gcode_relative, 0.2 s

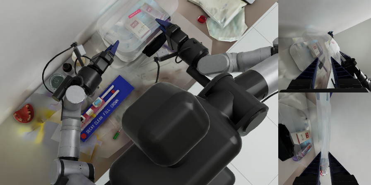R 378 -341 188, 95 4 -31, 31 0 95, 25. L 436 -167 170, 31 -92 -25, -37 -35 86, 43. Camera 55 67 1439, 14 -13 -98, -69 -72 0

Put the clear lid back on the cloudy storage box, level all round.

T1 G91 G1 X0.8 Y0.3 Z-1.0 A-0.4 B-0.1 C0.4 S0.0
T2 G91 G1 X1.0 Y-0.2 Z-1.4 A0.0 B0.0 C0.0 S0.0
